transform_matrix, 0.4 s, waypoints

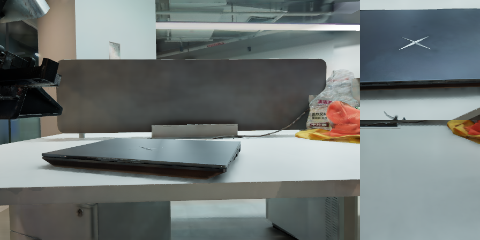R 241 -303 119, 98 -3 -21, -4 -100 -3, 88. L 233 151 106, 91 -30 -28, -32 -95 -2, 0. Camera -36 -10 97, 100 2 -2, 2 -100 -1
right matrix: 0.204 -0.036 0.978 0.241 -0.033 -0.999 -0.030 -0.303 0.978 -0.027 -0.205 0.119; gripper: 0.088
left matrix: 0.262 -0.320 0.911 0.233 -0.106 -0.947 -0.303 0.151 0.959 -0.017 -0.282 0.106; gripper: 0.000

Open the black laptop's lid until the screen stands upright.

left matrix: 0.361 -0.306 0.881 0.282 -0.128 -0.952 -0.279 0.128 0.924 -0.012 -0.383 0.029
